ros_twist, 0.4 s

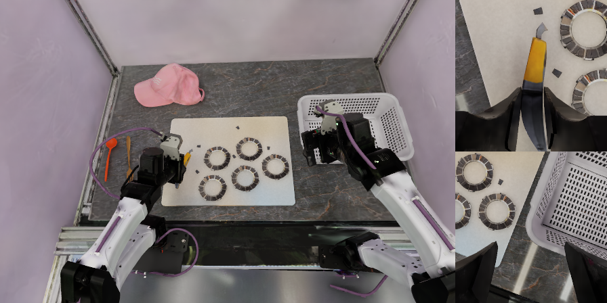R 274 -169 203, 66 34 -67, 47 -88 1, 81. L 230 263 73, 75 -18 -64, -19 -98 5, 25. Camera -133 5 945, 44 10 -89, 11 -99 -6

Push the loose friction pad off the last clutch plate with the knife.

right_twist: {linear: {x: -0.001, y: 0.002, z: -0.001}, angular: {x: 0.01, y: -0.01, z: 0.00}}
right_gripper: {position: 0.082}
left_twist: {linear: {x: -0.020, y: 0.003, z: -0.062}, angular: {x: 0.01, y: 0.09, z: 0.00}}
left_gripper: {position: 0.000}
